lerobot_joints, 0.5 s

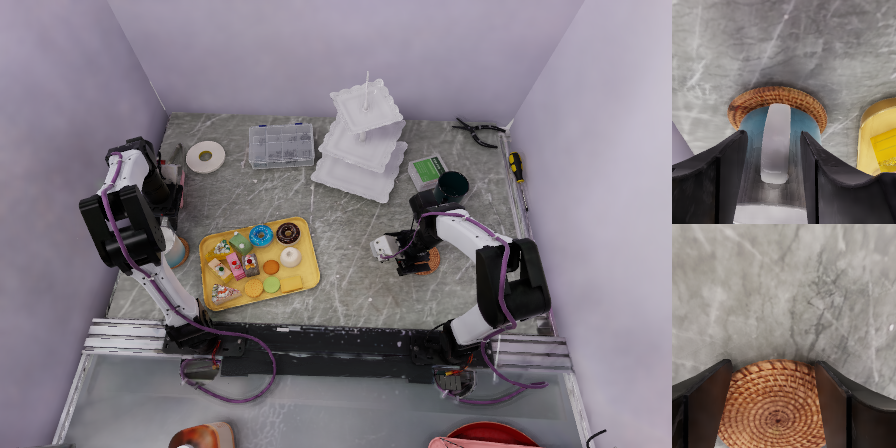R joints 16 90 48 -47 -25 -94, 229 -195 19, -10 42 -90, 94 34 5, 65. L joints 23 110 84 -64 -3 20, 289 451 63, -2 5 -100, 5 -100 -5, 40. Camera -161 -13 972, 46 1 -89, 4 -100 1
{"right_j1.pos": 16.5, "right_j2.pos": 90.4, "right_j3.pos": 48.4, "right_j4.pos": -47.2, "right_j5.pos": -25.4, "right_j6.pos": -94.0, "right_grip.pos": 71, "left_j1.pos": 22.9, "left_j2.pos": 110.5, "left_j3.pos": 83.7, "left_j4.pos": -63.9, "left_j5.pos": -3.2, "left_j6.pos": 19.7, "left_grip.pos": 44}

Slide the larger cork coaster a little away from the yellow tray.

{"right_j1.pos": 10.5, "right_j2.pos": 93.2, "right_j3.pos": 51.0, "right_j4.pos": -51.0, "right_j5.pos": -20.0, "right_j6.pos": -100.6, "right_grip.pos": 71, "left_j1.pos": 22.9, "left_j2.pos": 110.5, "left_j3.pos": 83.7, "left_j4.pos": -63.9, "left_j5.pos": -3.2, "left_j6.pos": 19.7, "left_grip.pos": 44}
